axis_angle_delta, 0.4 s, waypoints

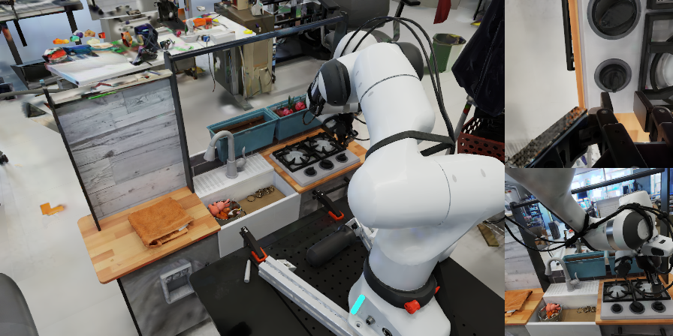R 609 -433 206, -1 -16 -99, 100 -1 -1, 28. Camera -240 464 1072, 66 -39 -64, -51 -86 0

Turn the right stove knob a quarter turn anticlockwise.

position: 0.2 -1.1 -5.4; rotation: -0.68 -0.69 0.27 0.1; gripper: 2.8
